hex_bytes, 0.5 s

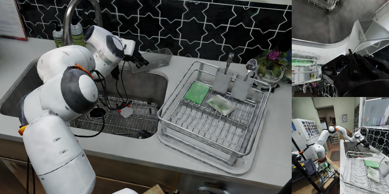R -1 787 952, 64 70 32, -34 -12 93, 3. Camera 848, 0 73 68, 100 0 0

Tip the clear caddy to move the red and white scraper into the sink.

7F67FD7FF7F77FE80AFFF
